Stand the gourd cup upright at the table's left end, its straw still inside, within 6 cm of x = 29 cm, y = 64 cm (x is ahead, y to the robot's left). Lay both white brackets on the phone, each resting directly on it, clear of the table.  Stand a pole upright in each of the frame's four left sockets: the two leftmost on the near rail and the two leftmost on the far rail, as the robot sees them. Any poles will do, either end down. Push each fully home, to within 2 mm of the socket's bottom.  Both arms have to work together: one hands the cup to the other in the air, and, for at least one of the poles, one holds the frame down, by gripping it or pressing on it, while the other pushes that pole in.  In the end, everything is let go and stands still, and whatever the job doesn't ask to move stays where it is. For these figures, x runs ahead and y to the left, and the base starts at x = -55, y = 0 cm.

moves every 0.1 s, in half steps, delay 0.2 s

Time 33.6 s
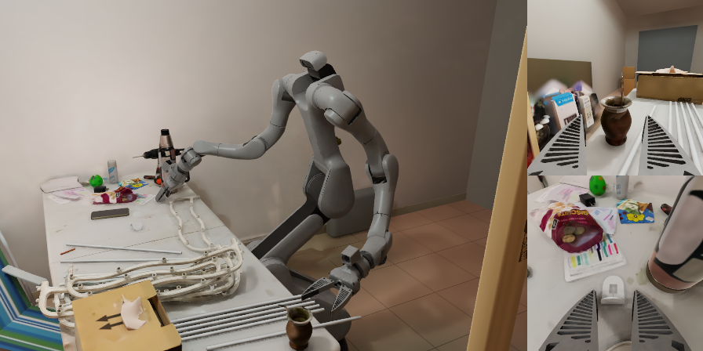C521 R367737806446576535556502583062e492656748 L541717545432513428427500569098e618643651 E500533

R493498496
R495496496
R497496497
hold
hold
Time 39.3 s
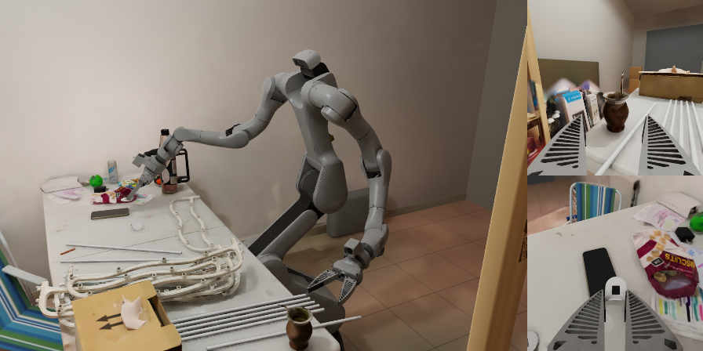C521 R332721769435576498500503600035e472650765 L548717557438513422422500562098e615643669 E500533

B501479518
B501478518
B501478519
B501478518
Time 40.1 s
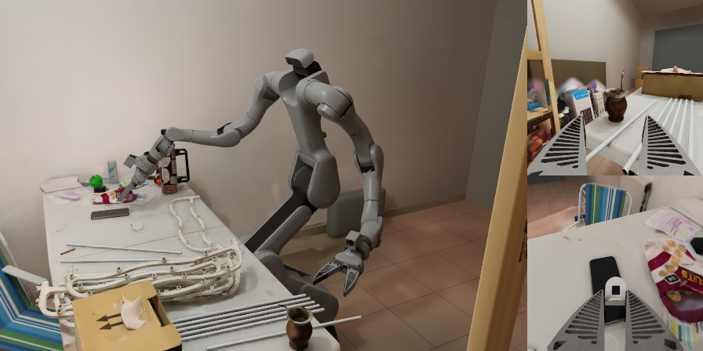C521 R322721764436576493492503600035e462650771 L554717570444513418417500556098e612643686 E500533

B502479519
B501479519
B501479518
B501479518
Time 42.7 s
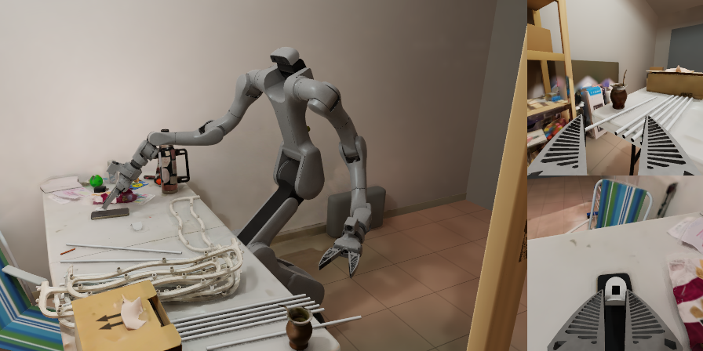C521 R305730756438577486481502598035e443650779 L561717592456513411411500545098e604643715 E500533

R496514495
R497504493
R499500494
R499500494
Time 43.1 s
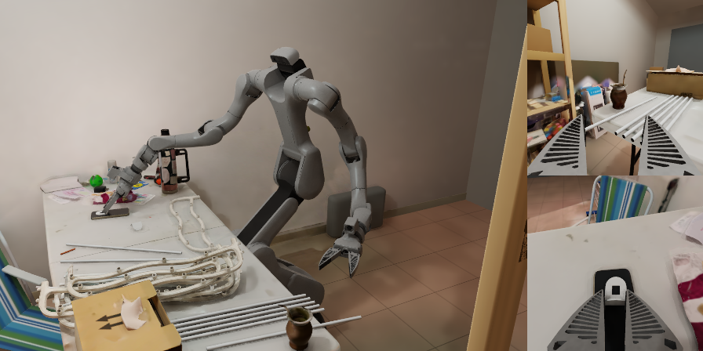C521 R305734757438577487481502598035e443649778 L561717592456513411411500545098e604643715 E500533

R499498494
R499498494
R499500494
R499500497
R499500497
hold
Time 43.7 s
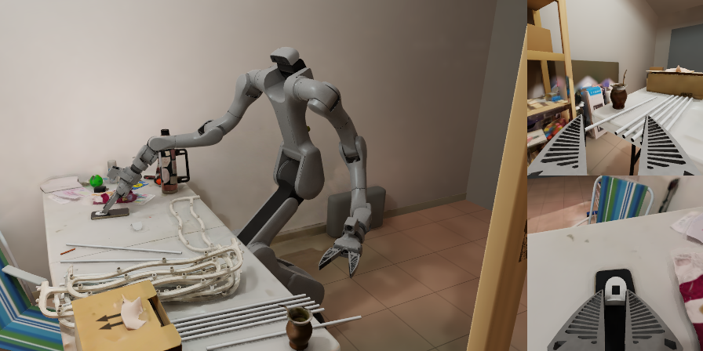C521 R305734756438577486481502598035e443649778 L561717592456513411411500545098e604643715 E500533

R498500499500502500521
R500500500500502500521
R499498502500500500513
R498498503
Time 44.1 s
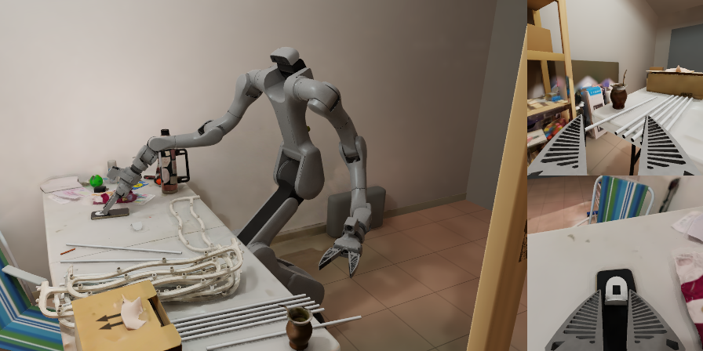C521 R305734755438577486481502598052e443649778 L561717592456513411411500545098e603643716 E500533

hold
hold
hold
R500490500
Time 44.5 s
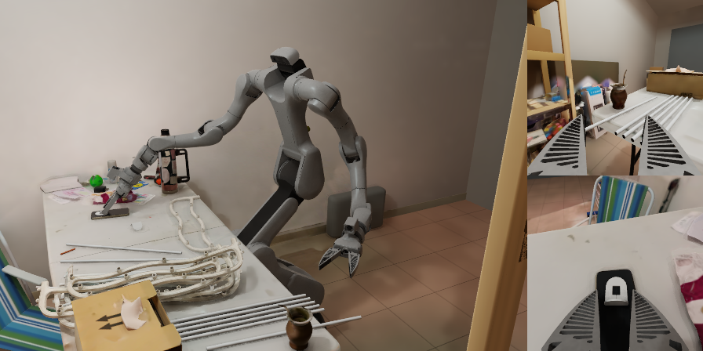C521 R305734756438577486481502598054e443649778 L561717592456513411411500545098e603643716 E500533

R500480500
R502454501
R506436502
R518438491503486499517
R531450480508470498517
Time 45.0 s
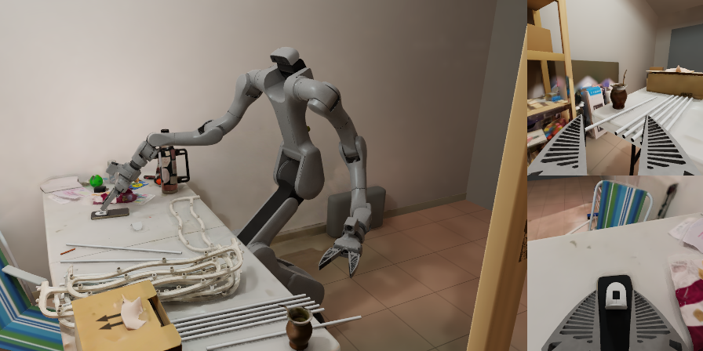C521 R305722755437577485479502598058e442649781 L561717592456513411411500545098e603643716 E500533

R538474475509464497509
R538492480509462497500
R540504481509462497500
R537504484511462498500
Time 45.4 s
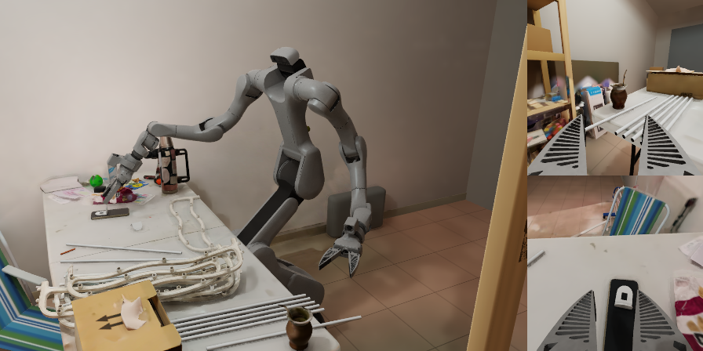C521 R310717748442578476458497591069e442649788 L561717592456513411411500545098e603643716 E500533

R535502480510462500500
R528498483510464500500
R528498483510464500500
R525494481509462501500
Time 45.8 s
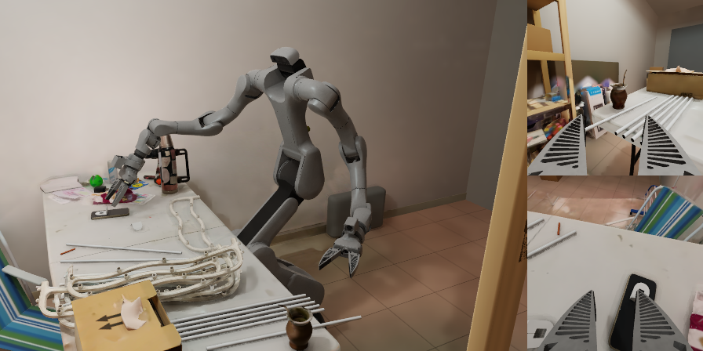C521 R319719741453581466434493575069e440646799 L561717592456513411411500545098e603643716 E500533

R525492478509462501500
R525492478509462501500
R523492477509462501500
R525492478509462501500
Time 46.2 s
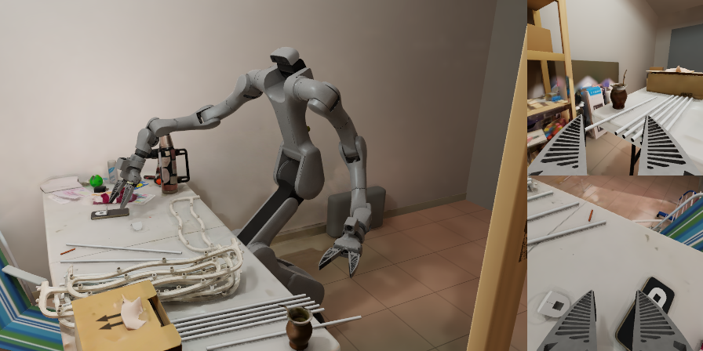C521 R328720733465585459414489550069e437640806 L561717592456513411411500545098e603643716 E500533

R524490475507464500500
R524492475507464500500
R524492472507462500500
R525490471507462500500
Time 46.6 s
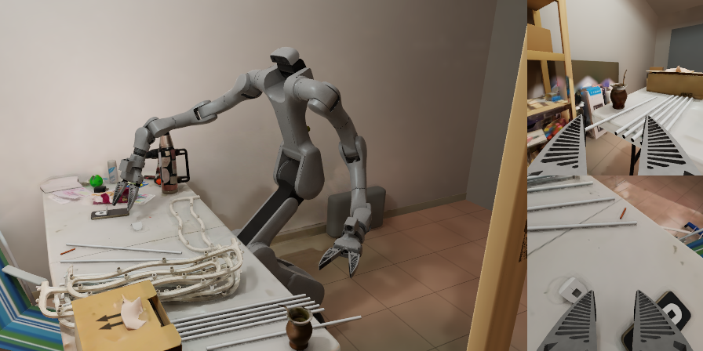C521 R335721728476587457405488528069e433636808 L561717592456513411411500545098e603643716 E500533

R525490471507462500500
R527492470507462500500
R527492468507462500500
R529492464507462500500
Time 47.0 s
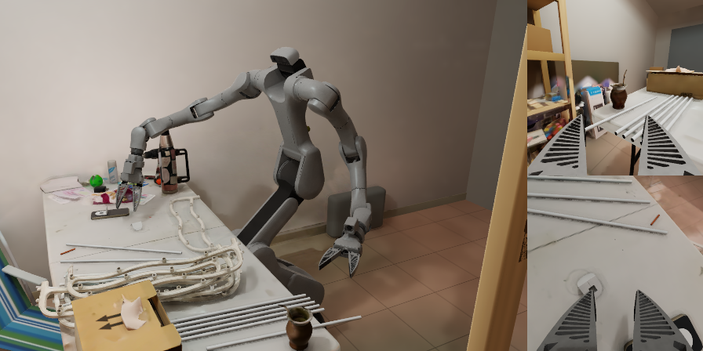C521 R343722722489590458401488500069e430633805 L561717592456513411411500545098e603643716 E500533

R529492464506462499500
R530494467506462499500
R522494471504472501500
R517494475502480501500
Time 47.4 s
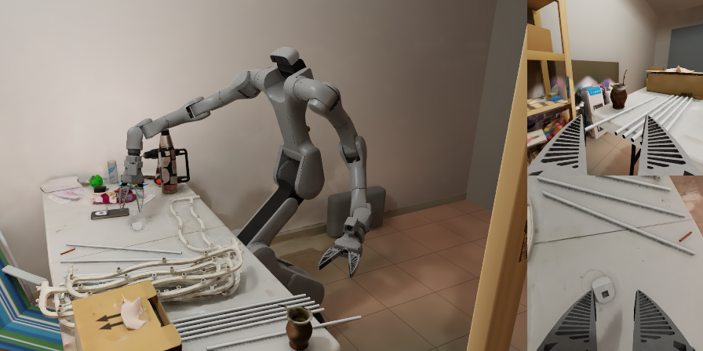C521 R352722716502593463405490470069e426631800 L561717592456513411411500545098e603643716 E500533

R517498482503482499500e486484485
R517500485504482498500e484482484
R501486484500490500500
R499490487
